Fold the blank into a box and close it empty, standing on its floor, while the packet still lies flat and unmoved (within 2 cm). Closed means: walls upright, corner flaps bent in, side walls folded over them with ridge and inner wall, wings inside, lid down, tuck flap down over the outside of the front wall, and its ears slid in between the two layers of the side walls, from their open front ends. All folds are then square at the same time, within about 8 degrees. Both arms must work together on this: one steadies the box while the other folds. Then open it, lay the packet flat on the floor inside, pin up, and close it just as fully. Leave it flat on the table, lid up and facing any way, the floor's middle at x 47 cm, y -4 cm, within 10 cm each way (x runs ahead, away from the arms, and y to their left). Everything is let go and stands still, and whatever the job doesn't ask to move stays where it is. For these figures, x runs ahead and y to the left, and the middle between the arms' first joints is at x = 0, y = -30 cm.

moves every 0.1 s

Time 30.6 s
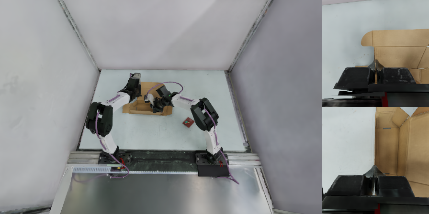C560 R480734383429570503510505599002 L456721420502563577600504494001

R501500503504499498500 L498503497
R501500503504499498500 L498503497
R501500503504500498500 L499503498
R500500503505500499500 L499503498
R500499504505500499500 L499502498
R501500503504500498500 L499502498
R501500503504500498500 L499502498
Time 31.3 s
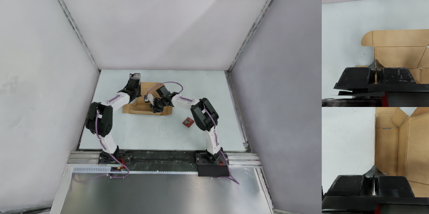C560 R480734383429570503510505599002 L455722420502564577600503495001

R501500503504500498500 L499502499
R501500503504500499500
R501500503504500499500
R501500503504500498500
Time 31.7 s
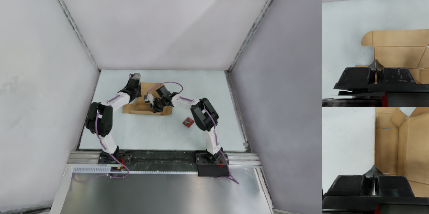C560 R480734383429570503510505599002 L455722419502564577600503495001

R501500503504500498500
R501500503504500498500
R501500503504500498500 L500500500500501500526
R501500503504500499500 L500500500500501500526
R501500503504500499500 L500500501500500500522
R501500503504500498500 L500498503
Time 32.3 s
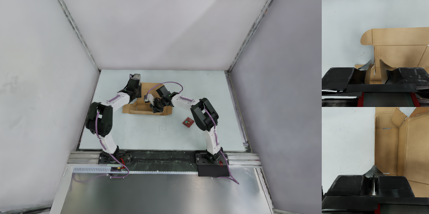C560 R480734383429570503510505599002 L455723419502566575600503495026

R501500503504500498500 L500497503
R501500503504500498500 L500497503
R501500503504500498500 L500497503
R501500503504500499500 L500497503
R501500503504500499500 L500497503
R501500503504500498500 L500497503
R501500503504500498500 L500497503
R501500503504500499500 L500497503
R501500503504500499500 L500497503
R501500503504500498500 L500497503
R501500503504500498500 L500497503
R501500503504500498500 L500497503
R501500503504500499500 L500498503
R501500503504500499500 L500498502
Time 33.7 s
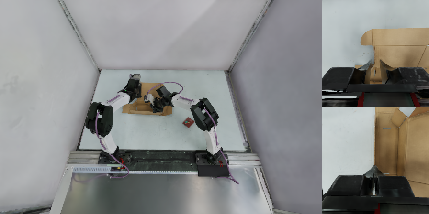C560 R480734383429570503510505599002 L455723419502565576600503495026

R501500503504500498500 L500498502
R501500503504500498500 L500498502
R501500503504500499500 L500499501
R501500503504500499500
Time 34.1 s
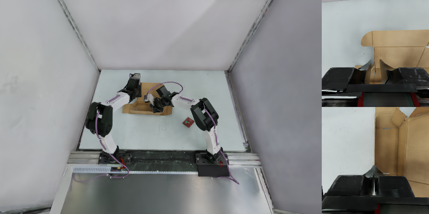C560 R480734383429570503510505599002 L455722419502564576600503495026

R501500503504500499500
R501500503504500498500 L500502499
R501500503504500498500
R501500503504500498500
R501500503504500499500
R501500503504500499500
R501500503504500499500
R501500503504500499500
R501500503504500499500
R501500503504500499500
R501500503504500499500 L499485491
R501500503504500499500 L499469484
R501500503504500498500 L486470487493502493474
R501500503504500499500 L475472495487503485474
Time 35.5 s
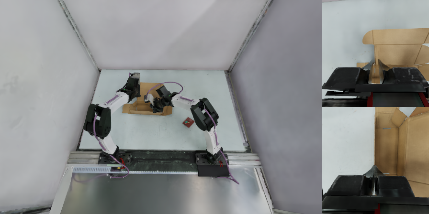C560 R480734383429570503510505599002 L455717417504566575600501493009

R501500503504500499500 L465483503480503478484
R501500503504500499500 L457498503474503475500
R503500505503501498499 L468521498477503485500
R506500505501502498499 L484535492482504493500
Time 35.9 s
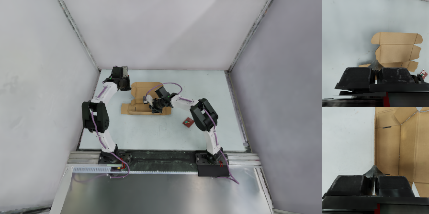C560 R478734382428570504507502600002 L441714422516576563598481498000

R507500506501503498499 L498543486487506500500
R507500506501503498499 L507547485489507503500
R507500506501503498499 L506540486491506502500
R507500506501503498499 L505531488493505502500
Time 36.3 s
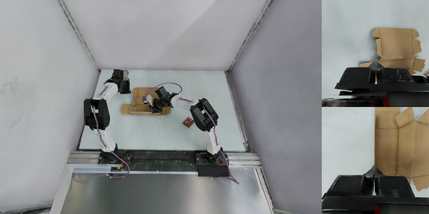C560 R478734382428570504507502600002 L441724420517581556598482497000

R507500506501503498499 L503517492496504501500
R507500506501503498499 L502511495497503500500
R507500506501503498499 L502511494497503500500
R507500506501503498499 L502512493497503500500
